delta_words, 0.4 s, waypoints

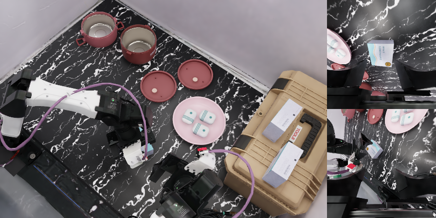R 46 946 272, -13 60 79, 83 50 -25, 92. L -70 1045 411, 27 94 -21, -91 18 -37, 92. Camera 1131, 3 89 45, 100 -3 0

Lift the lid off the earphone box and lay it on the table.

R up 2 tipaway 5 ccw 21 tipright 26 open 1 L left 9 down 17 away 2 ccw 4
